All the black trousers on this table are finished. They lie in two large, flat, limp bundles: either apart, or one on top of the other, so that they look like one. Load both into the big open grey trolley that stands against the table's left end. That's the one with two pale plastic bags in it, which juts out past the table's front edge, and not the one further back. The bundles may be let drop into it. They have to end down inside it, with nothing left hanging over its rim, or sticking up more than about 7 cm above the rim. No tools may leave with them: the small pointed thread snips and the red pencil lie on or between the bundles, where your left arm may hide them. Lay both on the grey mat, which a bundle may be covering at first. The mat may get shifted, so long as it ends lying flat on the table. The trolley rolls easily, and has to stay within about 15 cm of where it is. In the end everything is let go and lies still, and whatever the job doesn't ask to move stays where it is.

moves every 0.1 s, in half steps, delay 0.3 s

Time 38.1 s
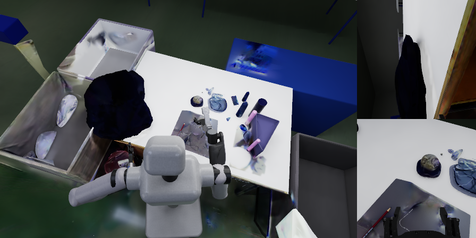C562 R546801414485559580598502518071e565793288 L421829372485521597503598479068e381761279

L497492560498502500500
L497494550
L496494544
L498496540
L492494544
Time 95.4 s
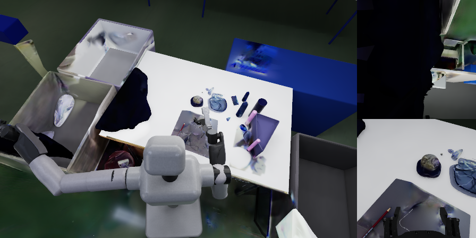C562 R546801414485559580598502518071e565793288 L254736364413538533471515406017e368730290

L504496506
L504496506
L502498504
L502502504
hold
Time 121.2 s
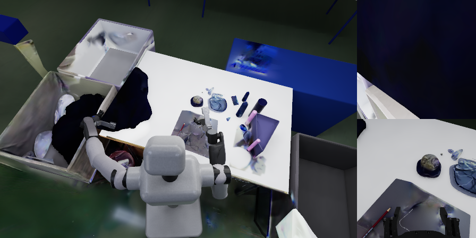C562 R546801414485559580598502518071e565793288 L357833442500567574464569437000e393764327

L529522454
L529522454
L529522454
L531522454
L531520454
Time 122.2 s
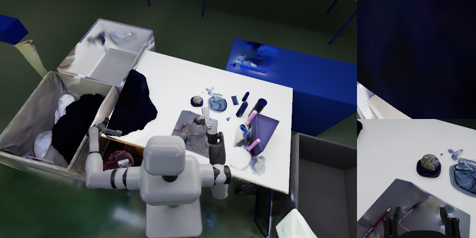C562 R546801414485559580598502518071e565793288 L370835425500568573464568436000e390773302

L518490491
L518488491
L521488489
L514488495
L512488497
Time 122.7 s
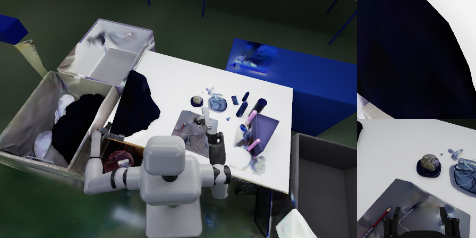C562 R546801414485559580598502518071e565793288 L375837418500570572464567435000e389773294

L512488497
L514488495
L514488495
L514488495
L510488499
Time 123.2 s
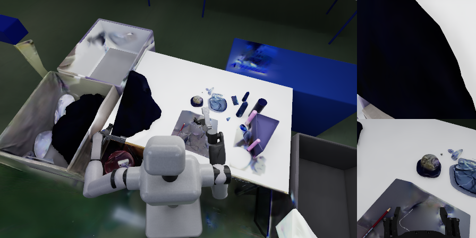C562 R546801414485559580598502518071e565793288 L378837415500570572464567435000e389773290

L506488504
L504488508
L504488508
L504488508
L504488508
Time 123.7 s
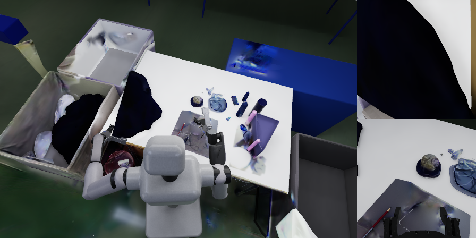C562 R546801414485559580598502518071e565793288 L379837413500570571464567435000e389773288

L502490506
L502494504
L500496504
hold
hold
hold
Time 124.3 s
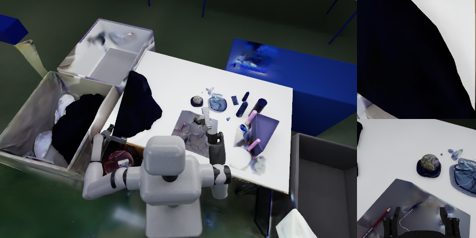C562 R546801414485559580598502518071e565793288 L380836414501569572464568436000e389773288

hold
L494474500
L490450503
L492432506500498498500
L494434506500496498500
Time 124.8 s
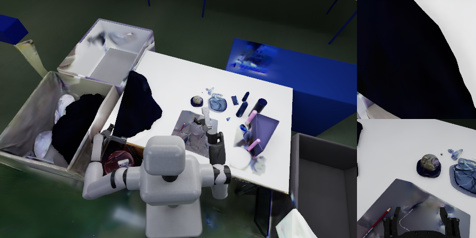C562 R546801414485559580598502518071e565793288 L380835414501569572464568436000e389773288

L521448517499488488500
L545466525499480478500
L566478534499478474500
L568484534499476474500
L545490522499486482500e517516519
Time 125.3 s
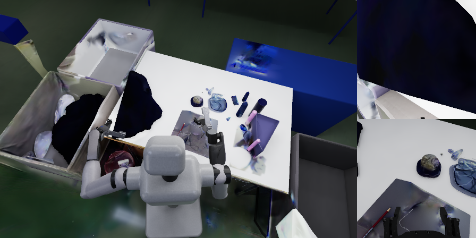C562 R546801414485559580598502518071e565793288 L381821417501569572473569433000e388772289

L545492522499486482500e517514519
L549494525497478478500
L572490532498478472500
L572488532498476470500
L570488532498476470500
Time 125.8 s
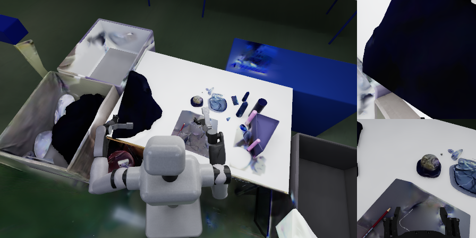C562 R546801414485559580598502518071e565793288 L394818423501570571499571430000e395778295

L572488534498476472500
L570488532498476472500
L574488532498476470500
L572490532496478472500
L572492532496478472500e548508541
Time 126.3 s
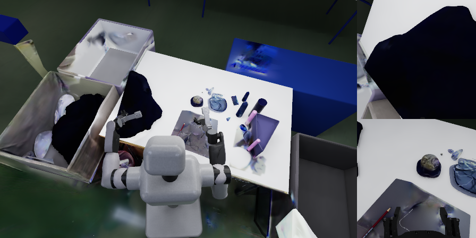C562 R546801414485559580598502518071e565793288 L410815431503571571532566432000e407785304

L545496522497486482500
L545500524497488486500
L554504529497484482500
L564504530497486480500
L560508533497486484500
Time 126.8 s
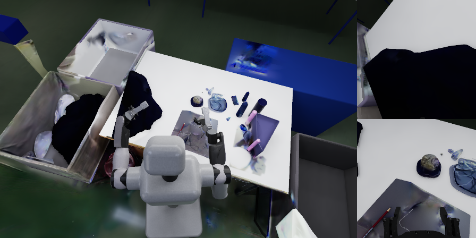C562 R546801414485559580598502518071e565793288 L425813439506571570557556439000e419788313

L560510537497486486500
L570512538495488484500
L545508524497494490500e516490527
L543510526498496492500e510488528
L542520532496492494500
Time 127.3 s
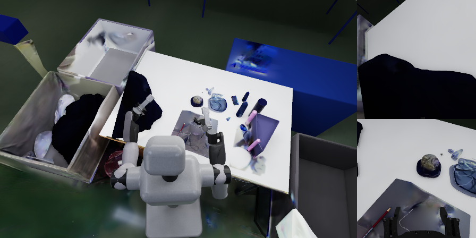C562 R546801414485559580598502518071e565793288 L439814447506571570572545447000e431787321

L564520538495492490500
L547514523496496492500
L541516524496496492500e510482530
L544520534496494492500e512474537
L556524539496494496500
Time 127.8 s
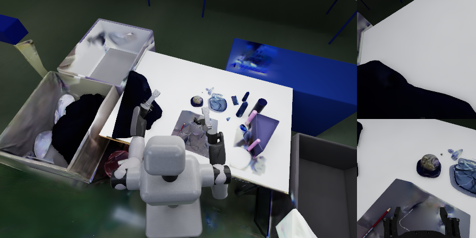C562 R546801414485559580598502518071e565793288 L452816455508572569578539451000e439783330

L542514526
L545516524496498494500e516474531
L546522533496494492500e516462541
L546522531496496496500
L535526520
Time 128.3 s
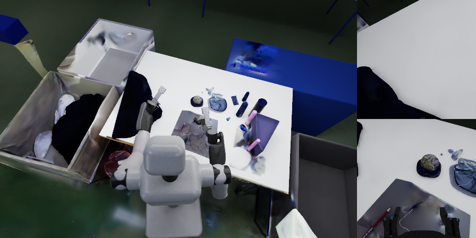C562 R546801414485559580598502518071e565793288 L463820463509573568582534454000e446778338

L523534513498498498500
L510544503
L506544498e491490511
L500530496e482494507
L492526498
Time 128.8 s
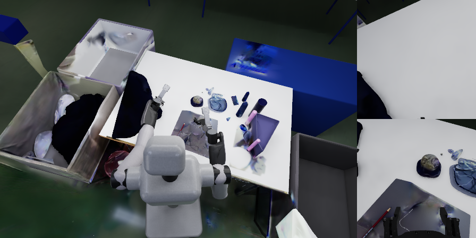C562 R546801414485559580598502518071e565793288 L471825470509573568584531456000e450770345

L496524500
L500530494
L502520496
L502516496
L500516498e490494507
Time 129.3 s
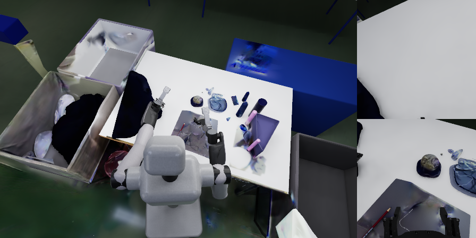C562 R546801414485559580598502518071e565793288 L471832470509573568585530456000e449768347

L500520496e490492509
L492520498
L496520498
L500514496
L502506496
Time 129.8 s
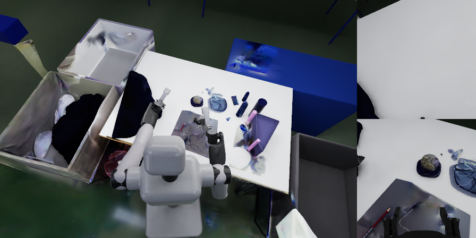C562 R546801414485559580598502518071e565793288 L471836469509573568585530456000e448767348

L502504498
L502504498
L502504496
L500504496
L500506496
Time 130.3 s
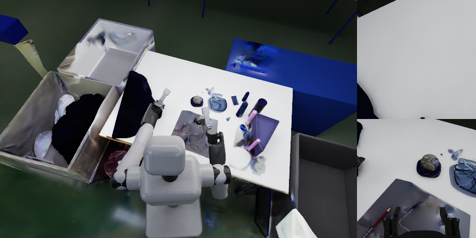C562 R546801414485559580598502518071e565793288 L471837470509573568585530456000e448766349

L498506498
L498504498
hold
hold
hold
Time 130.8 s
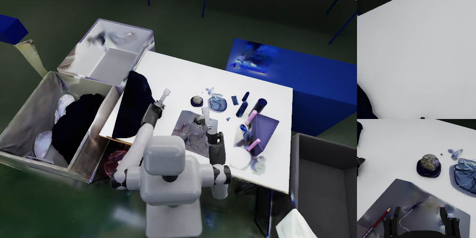C562 R546801414485559580598502518071e565793288 L471838469509574567585530456000e448766348

hold
L491500486
L485500475
L480504467
L480506465
L480504465
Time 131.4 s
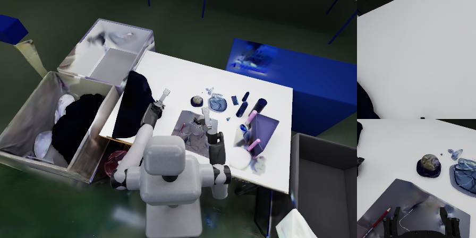C562 R546801414485559580598502518071e565793288 L470837468509574567585530456000e447769347

L478512461e456530466
L480510461e454524469
L470510464
L479514475
L481516475
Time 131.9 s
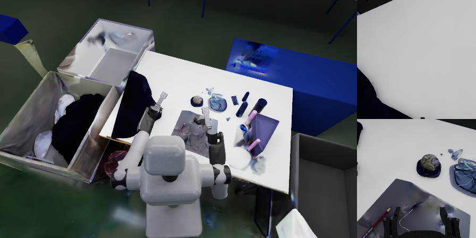C562 R546801414485559580598502518071e565793288 L467836460510573568585529456000e439778338

L478516471
L478516471
L485516479
L485516481
L485516479e477504489
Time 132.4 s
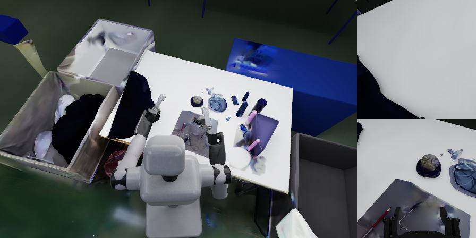C562 R546801414485559580598502518071e565793288 L463835456510572568585530456000e434781333

L483516479e475504487
L483516479
L483516479
L485516483
L489516489
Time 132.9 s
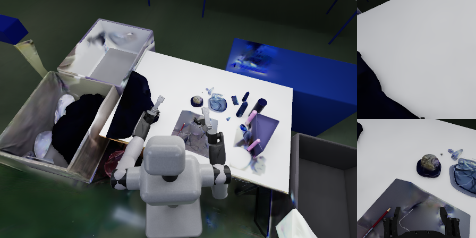C562 R546801414485559580598502518071e565793288 L461835453510572568585530456000e430782330

L489516491
L489516491
L489516491
L489516491
L491516490
L492516492
L492514492
L492514492
L492516492
L492516492
L492514492
L492490496
L494466500
L495440510
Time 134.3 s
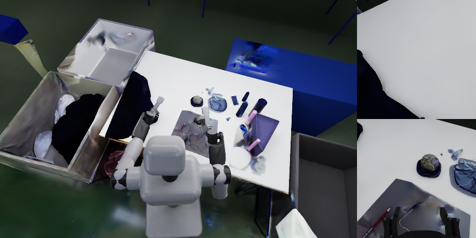C562 R546801414485559580598502518071e565793288 L461836451510572568585530456000e429783329

L497422518504502502500
L475426513506512506500
L448440507507520514500
L424462500507522520500
L430472498507522518500
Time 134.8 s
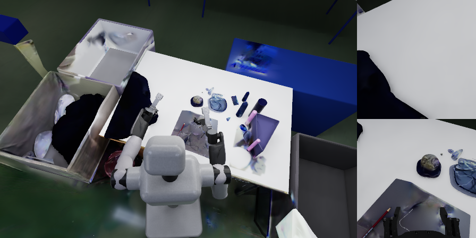C562 R546801414485559580598502518071e565793288 L458826451510574566584530454000e425781331

L440482495505518516500
L442480497505520516500
L440480495507524516500
L438482497507518516500
L438486495505518516500
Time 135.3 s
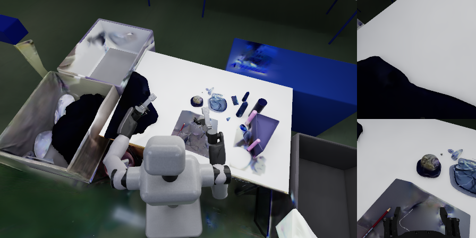C562 R546801414485559580598502518071e565793288 L442820450511574567570542442000e408774329

L440484495505522518500
L442486497505518516500
L442490497505518516500
L436492498505522520500
L442492499503516516500
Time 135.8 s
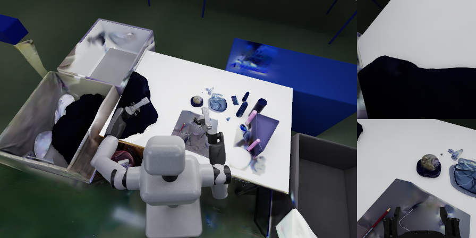C562 R546801414485559580598502518071e565793288 L426817448513573568552553433000e395767325

L444494501503516518500
L438496503505522522500
L450496503503514516500
L448498505503514518500
L444500507505522524500
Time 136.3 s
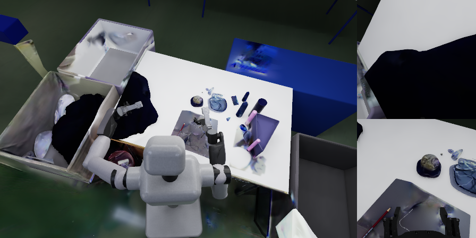C562 R546801414485559580598502518071e565793288 L412816447513572568531562428000e388761323

L426506508506520528500
L431506512508520528500
L437506514506522528500
L437508514506520530500
L437506516508520530500
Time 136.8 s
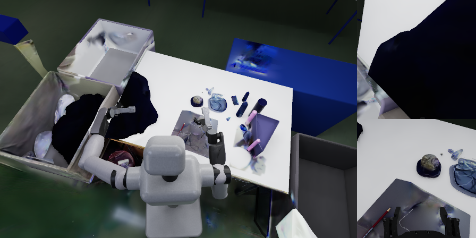C562 R546801414485559580598502518071e565793288 L396817449509572569505569427000e385756323

L441510513506522528500
L445514513505518526500
L451518513505516522500
L472532510503512514500
L488540507500506506500
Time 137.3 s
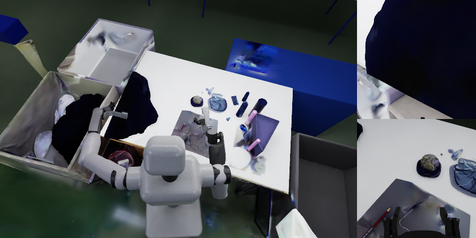C562 R546801414485559580598502518071e565793288 L380820451503570571473569433000e385754326

L504546504
L506546504
L506544502
L508542502
L506524504
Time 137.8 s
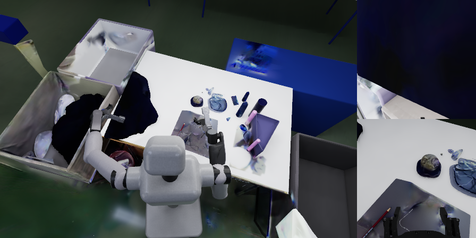C562 R546801414485559580598502518071e565793288 L373829453502569572463568437000e390755332

L508506504
L518494493
L529496478
L536502466
L538504464
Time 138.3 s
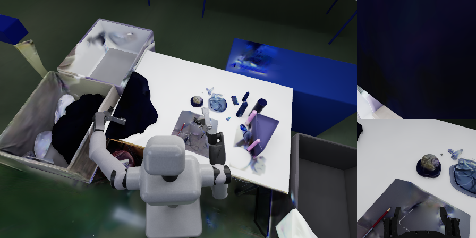C562 R546801414485559580598502518071e565793288 L374836452502569572463567436000e394757335

L542506464
L542506466
L542504466
L542506464
L542506464
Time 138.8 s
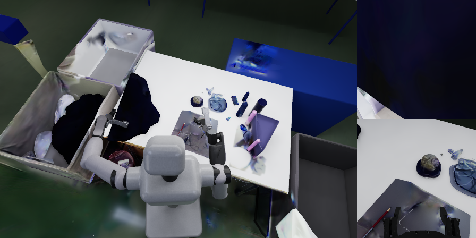C562 R546801414485559580598502518071e565793288 L379835445501569573463568437000e386757324

L544506463
L546504461
L550504459
L552506459
L552506459
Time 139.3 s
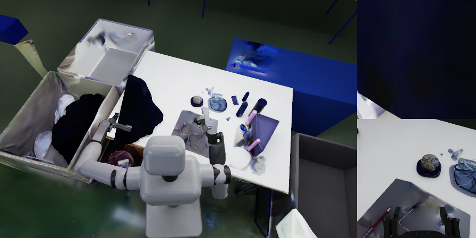C562 R546801414485559580598502518071e565793288 L386835437501568573463568437000e381756315

L538506472
L535506476
L535504476
L541504474
L533504480
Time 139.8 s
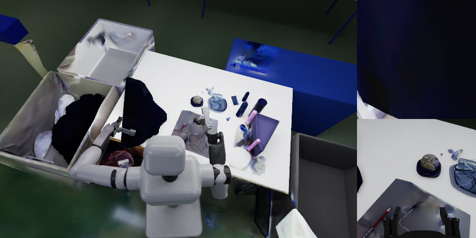C562 R546801414485559580598502518071e565793288 L394835429501569573463568437000e378754309

L529504484
L527504486
L529504484
L529506484
L527506484
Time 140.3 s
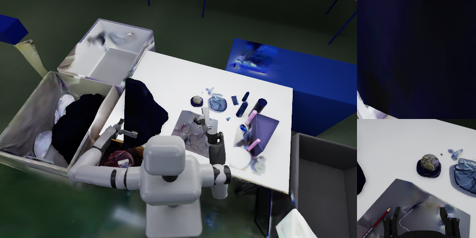C562 R546801414485559580598502518071e565793288 L397835425500569573463568437000e377753307

L529504484
L525504489
L520506493
L516506495
L516504495
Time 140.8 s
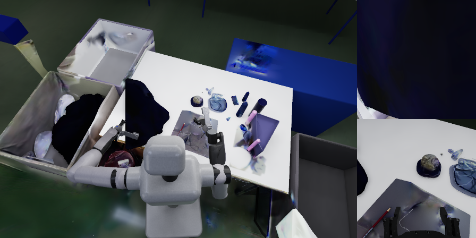C562 R546801414485559580598502518071e565793288 L400835423501569573463568437000e376753306

L516504495
L516504497
L514504497
L512502497
L508502500
